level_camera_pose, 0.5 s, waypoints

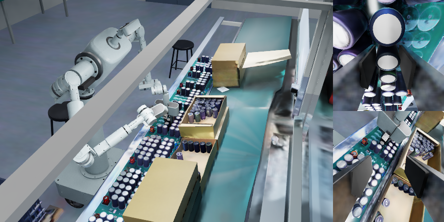R -38 1053 1476, 26 66 71, 87 -48 12, 53. L 14 1280 1753, 8 97 24, -94 -1 34, 34. Camera 1339, 0 56 83, 100 0 0
R490763619526566571587452512053 L504820688508597524406499534034

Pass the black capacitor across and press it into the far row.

R490764619526565571587452512054 L504821688508597524406499534049
